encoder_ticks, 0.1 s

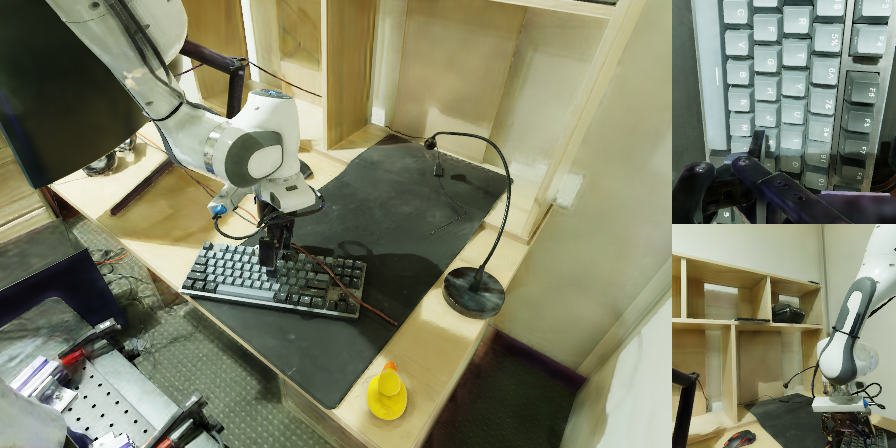R joints -1 25 -4 -131 -6 148 64, 488 -50 32, -14 -5 -99, 90 42 -15, 88. Camera 96 -467 630, 62 43 -66, 58 -82 1
2033,2333,2007,558,1982,3736,2780,88

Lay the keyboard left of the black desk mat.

2033,2342,2006,555,1980,3766,2783,88
